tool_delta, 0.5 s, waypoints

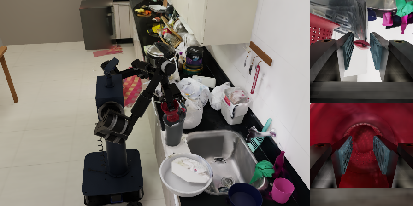R 95 957 1313, 19 97 13, -21 -9 97, 31. L 166 977 1359, 41 26 -87, 90 1 43, 23. Base. Head -24 33. Camera 1433, 0 56 83, 100 0 0

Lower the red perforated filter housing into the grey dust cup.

R501498532501502494511 L500500500500500500491 E501500
